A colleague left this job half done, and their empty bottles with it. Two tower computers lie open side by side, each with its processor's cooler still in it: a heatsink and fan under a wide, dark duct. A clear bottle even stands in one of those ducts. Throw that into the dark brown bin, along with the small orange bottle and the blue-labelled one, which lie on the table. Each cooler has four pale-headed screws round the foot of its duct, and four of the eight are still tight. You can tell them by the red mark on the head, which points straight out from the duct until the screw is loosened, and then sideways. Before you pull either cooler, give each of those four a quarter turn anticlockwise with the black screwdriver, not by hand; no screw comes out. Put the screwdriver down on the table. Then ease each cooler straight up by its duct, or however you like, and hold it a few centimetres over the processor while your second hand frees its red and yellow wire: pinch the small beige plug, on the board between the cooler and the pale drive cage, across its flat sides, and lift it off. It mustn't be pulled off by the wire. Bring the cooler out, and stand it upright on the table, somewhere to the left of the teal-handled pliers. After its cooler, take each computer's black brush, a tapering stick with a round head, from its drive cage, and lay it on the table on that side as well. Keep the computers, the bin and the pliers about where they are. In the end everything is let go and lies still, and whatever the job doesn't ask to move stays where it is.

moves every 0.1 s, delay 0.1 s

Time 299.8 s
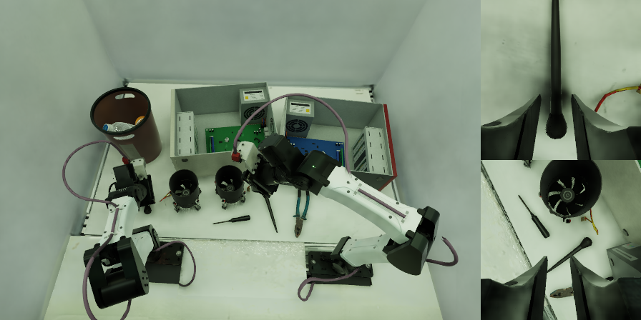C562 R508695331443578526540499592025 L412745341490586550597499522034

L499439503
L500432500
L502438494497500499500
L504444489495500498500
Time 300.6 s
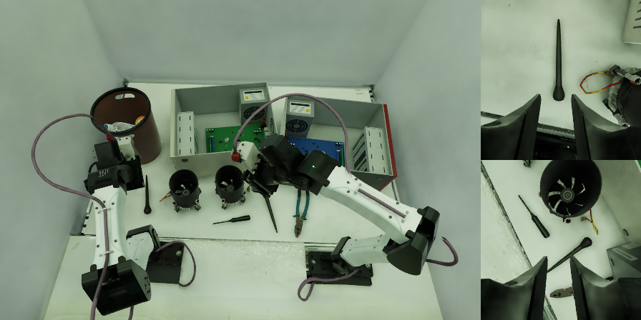C562 R508695331443578526540499592025 L411715344489584553597499522034

L502494494
L501493497
L501492499
L500492500
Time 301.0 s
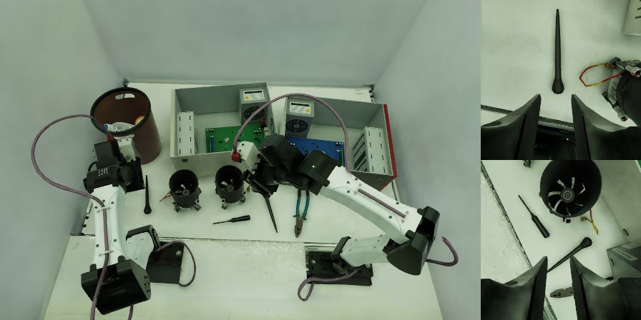C562 R508695331443578526540499592025 L411715342490586549597499522034

L500493501
L500496501
hold
hold
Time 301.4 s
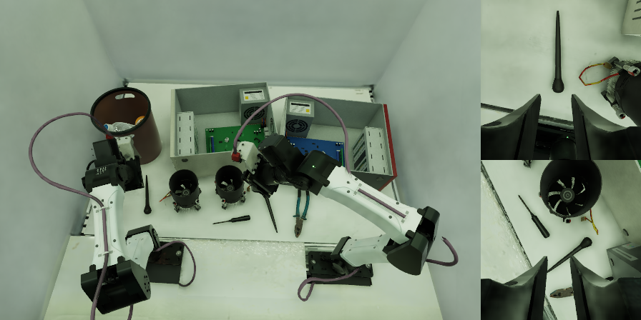C562 R508695331443578526540499592025 L411713342490586550597499522034

hold
hold
hold
hold
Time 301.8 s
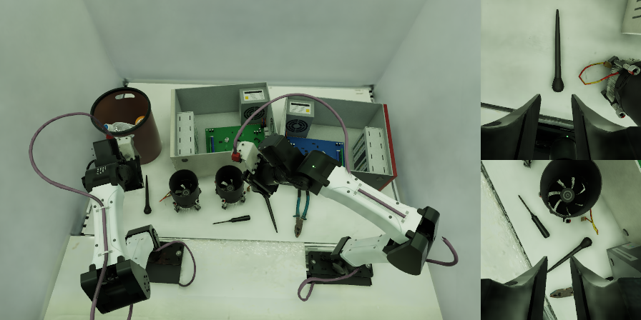C562 R508695331443578526540499592025 L411713342490586549598499522034

hold
hold
hold
hold
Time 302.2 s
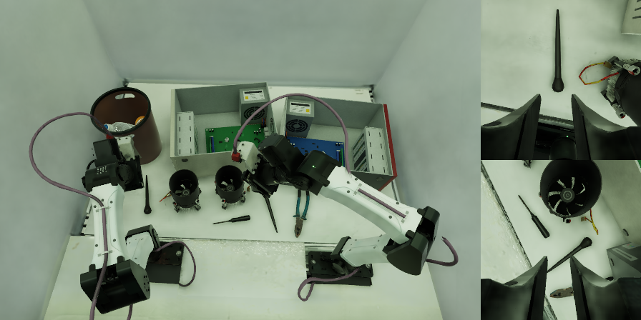C562 R508695331443578526540499592025 L411713342489586549597499522034

hold
hold
hold
hold
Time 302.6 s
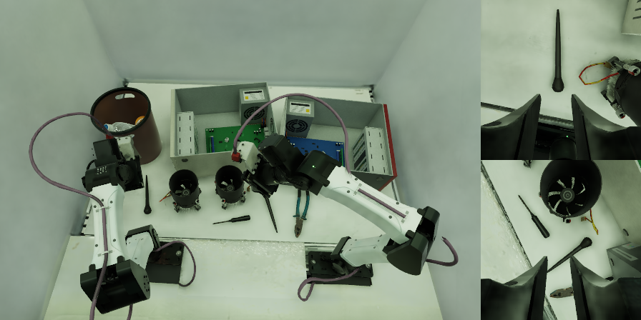C562 R508695331443578526540499592025 L411713342489586549597499523034

done
